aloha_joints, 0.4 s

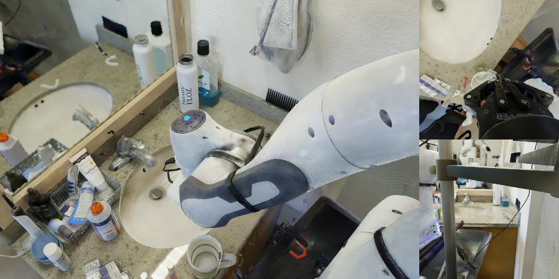R joints 2 -16 12 -160 2 132 -125, 309 70 171, -19 -8 -98, -68 -71 19, 7. Camera 56 347 942, 46 -44 -77, -69 -72 0
[0.040, -0.286, 0.213, -2.787, 0.027, 2.307, -2.179, 0.08]

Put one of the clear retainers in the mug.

[0.110, -0.339, 0.249, -2.820, 0.113, 2.306, -2.155, 0.00]
